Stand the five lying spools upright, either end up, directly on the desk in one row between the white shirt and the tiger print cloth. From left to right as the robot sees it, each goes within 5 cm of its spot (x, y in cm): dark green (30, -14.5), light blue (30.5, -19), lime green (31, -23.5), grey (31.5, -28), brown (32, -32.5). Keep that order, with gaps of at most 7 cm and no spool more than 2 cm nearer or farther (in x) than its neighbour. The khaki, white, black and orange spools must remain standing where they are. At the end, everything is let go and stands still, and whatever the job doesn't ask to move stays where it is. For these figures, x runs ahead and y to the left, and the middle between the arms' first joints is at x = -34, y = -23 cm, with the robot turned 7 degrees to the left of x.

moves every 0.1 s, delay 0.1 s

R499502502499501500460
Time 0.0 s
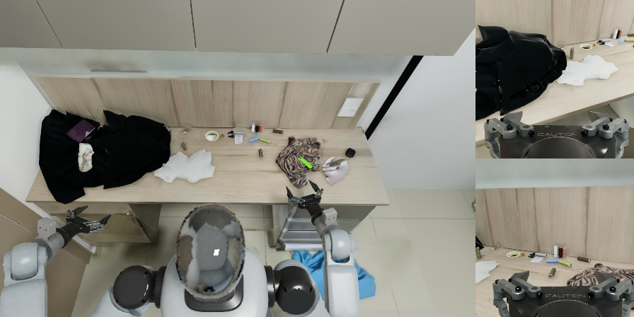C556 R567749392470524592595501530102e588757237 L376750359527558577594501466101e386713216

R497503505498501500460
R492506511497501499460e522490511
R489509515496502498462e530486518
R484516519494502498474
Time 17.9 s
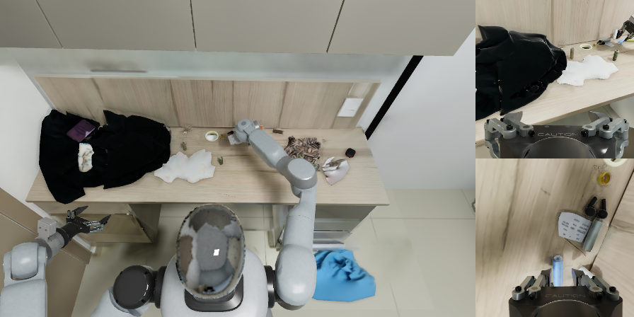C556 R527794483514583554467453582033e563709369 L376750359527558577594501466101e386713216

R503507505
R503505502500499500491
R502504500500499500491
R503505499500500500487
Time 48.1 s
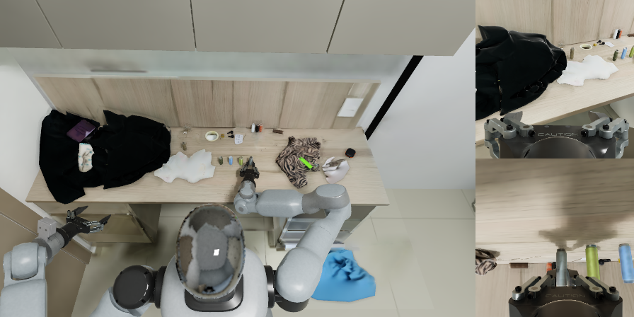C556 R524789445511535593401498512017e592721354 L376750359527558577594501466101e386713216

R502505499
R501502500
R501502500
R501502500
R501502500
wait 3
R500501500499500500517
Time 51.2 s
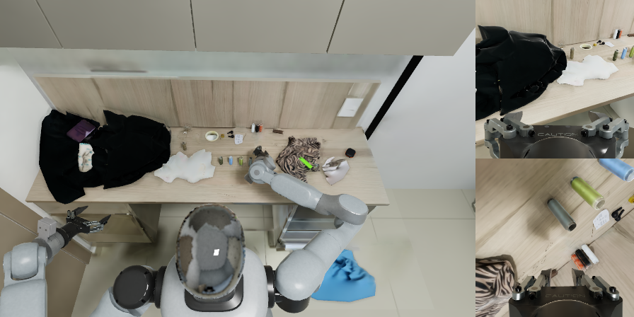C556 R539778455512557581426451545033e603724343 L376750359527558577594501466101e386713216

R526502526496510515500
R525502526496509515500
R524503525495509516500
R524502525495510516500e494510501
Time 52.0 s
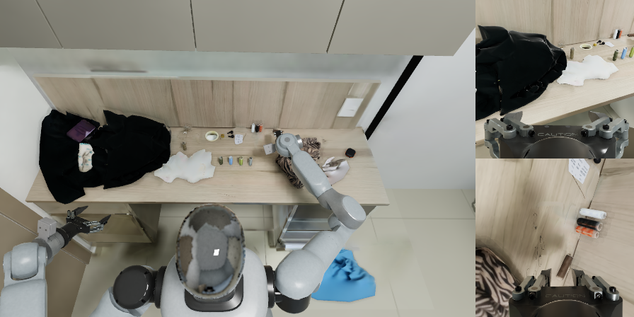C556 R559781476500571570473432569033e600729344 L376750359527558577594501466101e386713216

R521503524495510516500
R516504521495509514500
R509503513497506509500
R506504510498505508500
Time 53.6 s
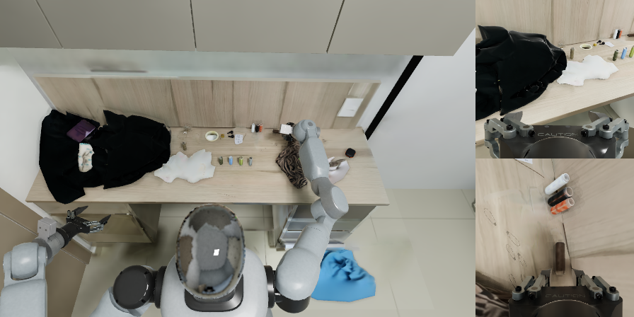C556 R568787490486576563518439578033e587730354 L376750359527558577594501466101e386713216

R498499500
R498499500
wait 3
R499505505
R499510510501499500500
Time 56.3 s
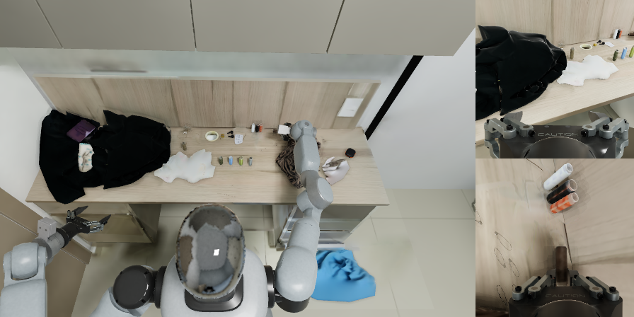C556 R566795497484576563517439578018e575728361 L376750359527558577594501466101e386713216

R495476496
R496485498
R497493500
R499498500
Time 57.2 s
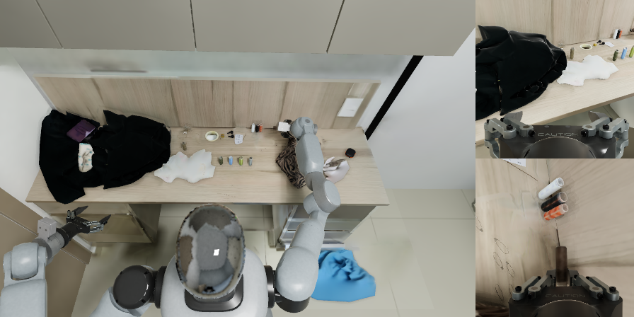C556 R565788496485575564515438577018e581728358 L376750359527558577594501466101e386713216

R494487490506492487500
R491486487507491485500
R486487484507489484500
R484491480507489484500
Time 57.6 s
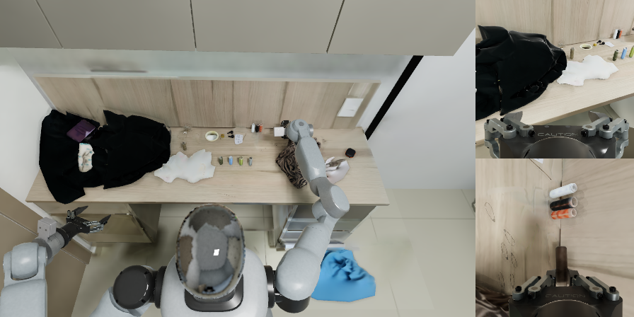C556 R564783492492573568494431573018e589729353 L376750359527558577594501466101e386713216

R484495477507489485500
R482498474507489485500
R483498474507490484500
R481498473507489484500
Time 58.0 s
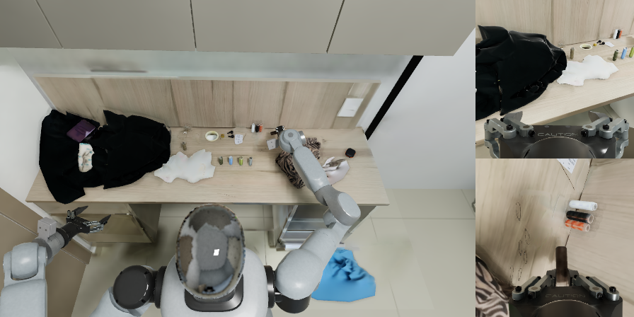C556 R559780483499567574468429563018e597730346 L376750359527558577594501466101e386713216

R481499473507489485500
R483499474506489485500
R483499474506489485500
R484498474507490485500
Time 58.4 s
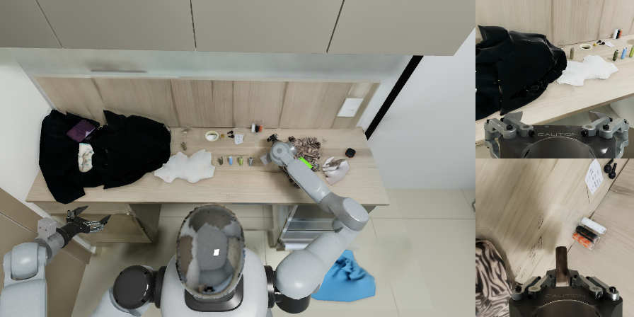C556 R553779473503560580443435550018e603729340 L376750359527558577594501466101e386713216

R484500472507490485500
R483500472506490485500
R484500472506490484500
R483499473506489485500e507502490
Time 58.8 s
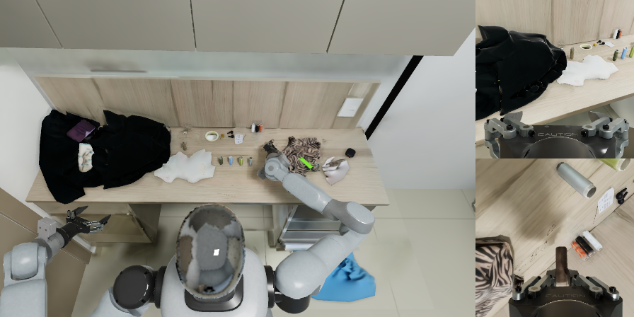C556 R548778463505551586423447535018e608727336 L376750359527558577594501466101e386713216

R484499473506489485500e507502490
R486500473506490485500
R485500473506490485500
R486503476506490485500
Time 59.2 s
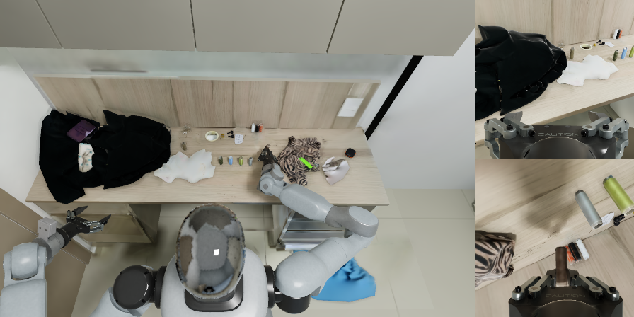C556 R543777455503542590410462521018e610727333 L376750359527558577594501466101e386713216

R487505479506490485500
R491512483506491485500
R493517486506491485500
R496521489504492487500
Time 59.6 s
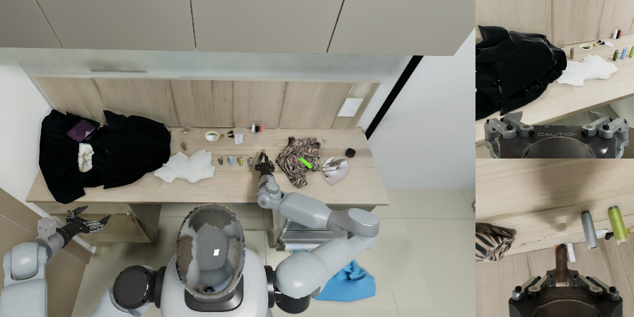C556 R538778447498532595401485503018e612726331 L376750359527558577594501466101e386713216

R499520494502494491500
R501516497502496494500
R501510498501498496500
R500509499
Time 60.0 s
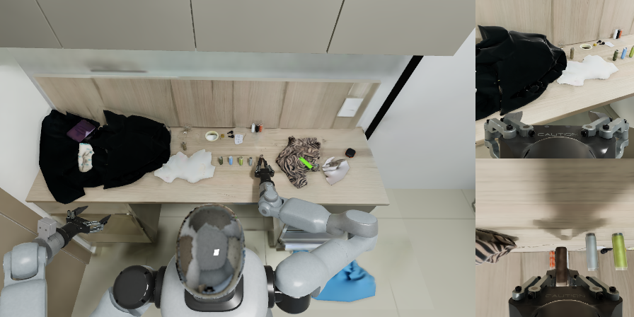C556 R537784445495529596400497495018e612728331 L376750359527558577594501466101e386713216

R498507500e498508499
R499509499e498508498
R499508499
R499507500
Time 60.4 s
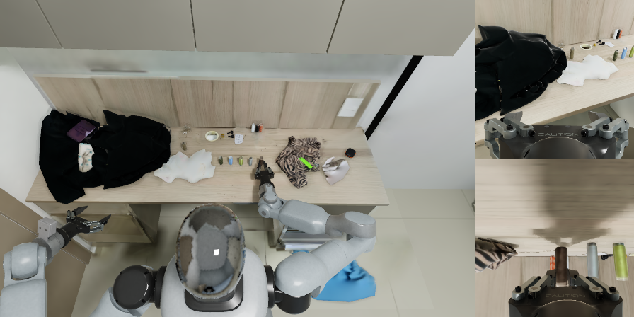C556 R537788445495529595400499495018e611729330 L376750359527558577594501466101e386713216

R499507500501499499500
R499505499
R499503499
R498502499
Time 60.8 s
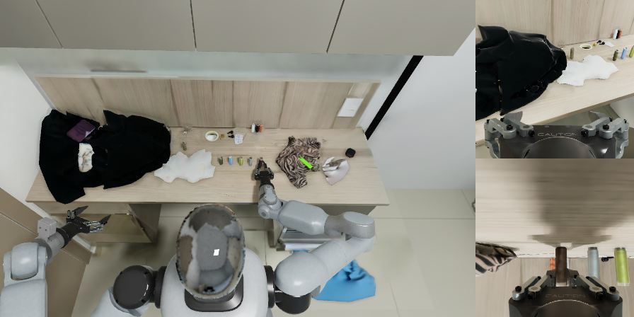C556 R537789445495528596400499495018e611730330 L376750359527558577594501466101e386713216

R498502499
R499502499
R499502499
R499502499
R499501499
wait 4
R499501499500500500516
R499501499500500500516
R500500500500500500512
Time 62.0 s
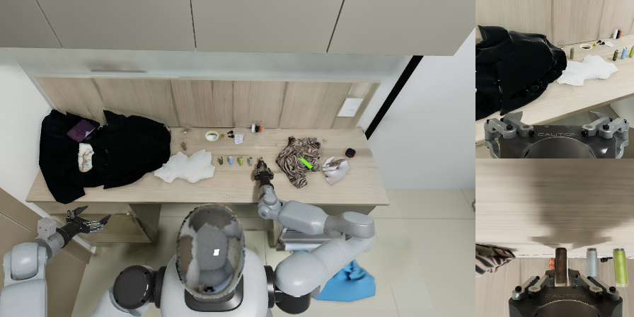C556 R537790444494529596400499494026e610731330 L376750359527558577594501466101e386713216

R501497502
R501497502
R501497502
R501497502
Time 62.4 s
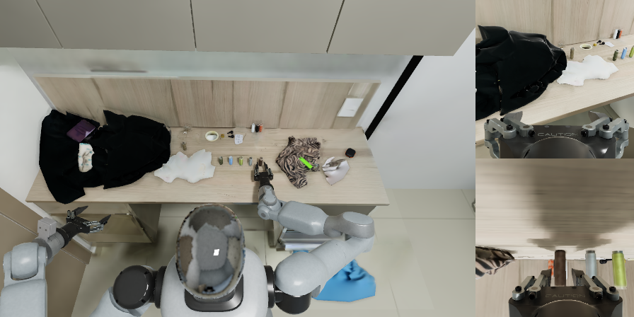C556 R536790444494529596400500494033e610731330 L376750359527558577594501466101e386713216

R501494499
R501491497
R501483493
R501476489
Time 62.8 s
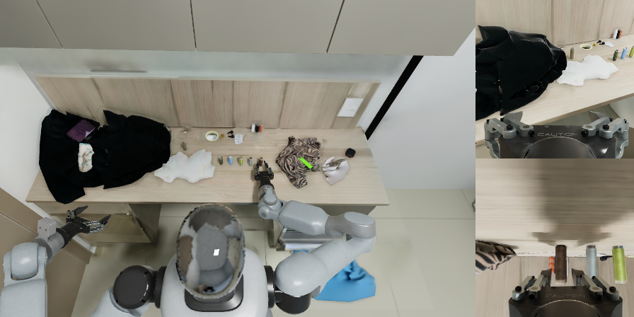C556 R537787443494529596400500494033e612729329 L376750359527558577594501466101e386713216

R501467482
R500462477
R499461474
R498463473
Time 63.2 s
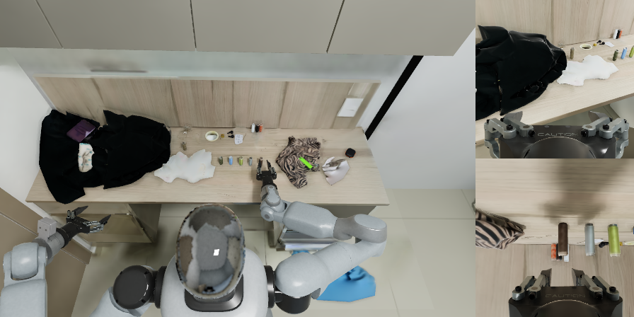C556 R538775436495529596400500495033e616724325 L376750359527558577594501466101e386713216

R498471476e511493484
R498477481e508496486
R499490489
R499497496
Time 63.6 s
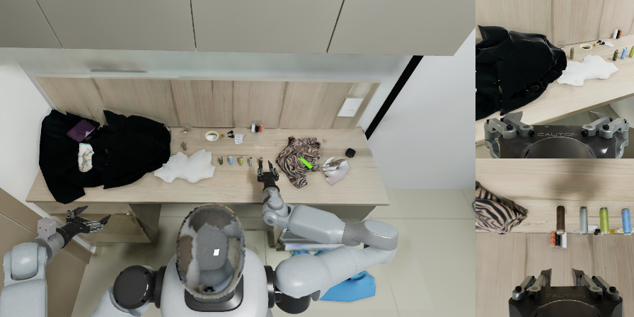C556 R538764428494528596400500494033e620720319 L376750359527558577594501466101e386713216

hold
hold
hold
hold
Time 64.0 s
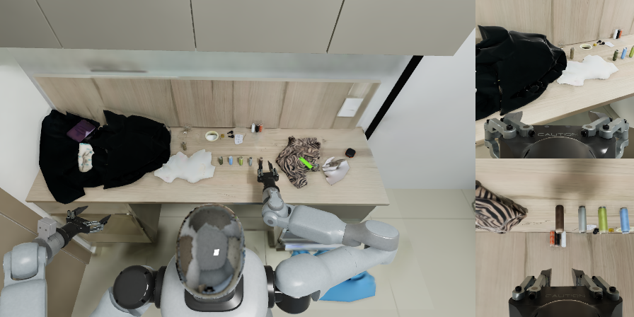C556 R538763427494528596400499494033e621720319 L376750359527558577594501466101e386713216

hold
hold
hold
hold
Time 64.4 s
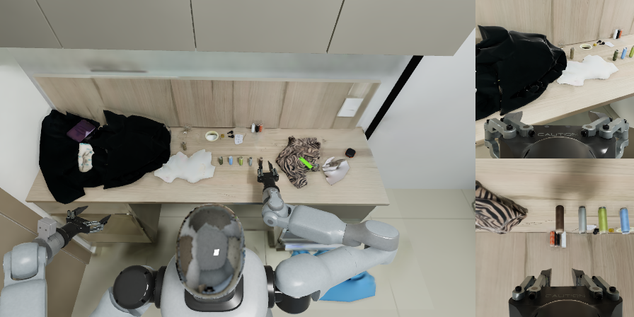C556 R538763427494528596400499494033e621720319 L376750359527558577594501466101e386713216

hold
hold
hold
hold
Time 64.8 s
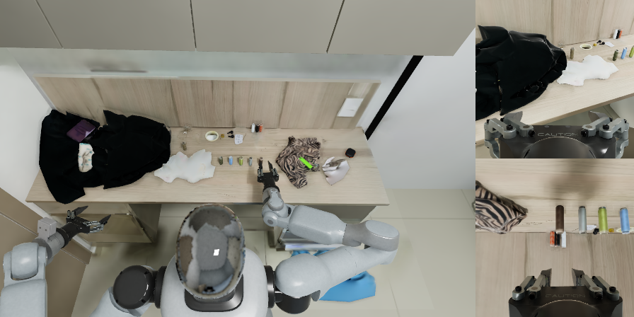C556 R538763427494528596400499494033e621720319 L376750359527558577594501466101e386713216

done
